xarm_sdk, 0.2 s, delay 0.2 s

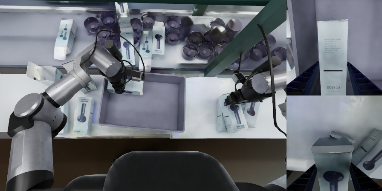R 329 -442 112, -1 0 -100, 17 -99 0, 68. L 432 77 75, -2 -26 -96, -99 11 -1, 67. Camera 167 11 884, 25 -3 -97, 0 -100 3
right.set_servo_cartesian([329.4, -442.3, 111.5, 179.9, 0.4, 9.8])
right.set_gripper_position(557)
left.set_servo_cartesian([432.0, 77.3, 75.4, -179.6, -15.3, -96.4])
left.set_gripper_position(550)

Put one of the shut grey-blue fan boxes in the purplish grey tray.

right.set_servo_cartesian([333.0, -435.0, 153.8, 182.1, -1.9, 7.9])
right.set_gripper_position(526)
left.set_servo_cartesian([431.1, 77.2, 107.8, -180.0, -15.4, -96.4])
left.set_gripper_position(557)
